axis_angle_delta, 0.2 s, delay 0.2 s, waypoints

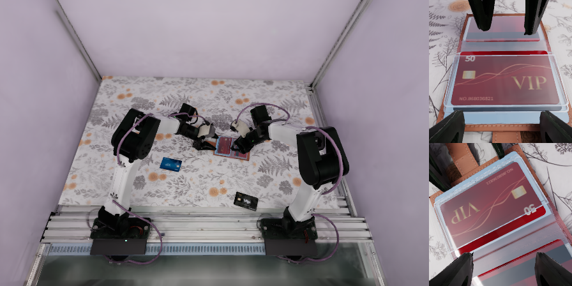R 343 -126 36, 16 51 -85, 79 -58 -20, 48. L 365 -33 15, -16 -87 -46, -98 18 0, 58. Camera -110 4 850, 49 -4 -87, 0 -100 4

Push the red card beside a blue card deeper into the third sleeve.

right position: 0.4 0.6 1.0; rotation: 0.29 -0.52 0.80 26.3; gripper: 4.9
left position: 0.0 0.0 0.0; gripper: 5.8
